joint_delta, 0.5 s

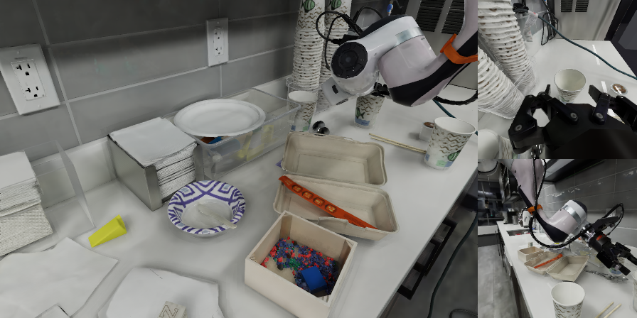R joints 14 29 -41 -117 -75 139 -46, 534 -409 126, 0 -89 -46, -100 2 -4, 87. Camera 398 502 439, 45 -70 -55, -84 -54 1

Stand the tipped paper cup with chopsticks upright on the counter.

R513460500472504472480501
